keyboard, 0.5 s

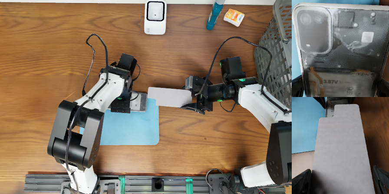R 136 818 260, -80 60 5, 10 5 99, 68. L -86 892 274, 0 100 2, 7 -2 100, 75. Camera 919, 0 95 31, 100 0 0

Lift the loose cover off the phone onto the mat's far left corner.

R> a1 x10 L> a26 r5 s28 k1 e19 x13
